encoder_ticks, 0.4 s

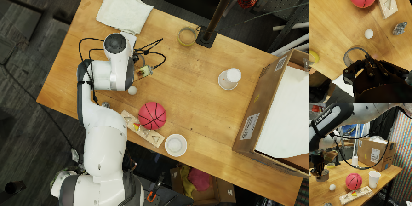R joints 17 23 3 -104 0 128 -27, 611 225 89, 2 1 -100, -73 68 0, 8. Camera 368 -11 1361, 12 5 -99, 39 -92 0
2245,2310,2083,869,2043,3509,1741,8

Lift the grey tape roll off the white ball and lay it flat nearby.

2246,2383,2083,931,2038,3507,1732,0
